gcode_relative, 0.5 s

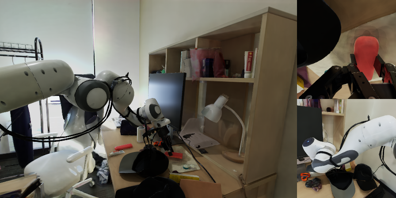R 795 112 35, 19 -40 -89, 81 58 -9, 35. Camera 225 -489 483, 55 82 -15, 83 -55 2

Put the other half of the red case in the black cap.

G91 G1 X-81.3 Y10.2 Z68.3 A4.2 B2.0 C8.6 S0.0
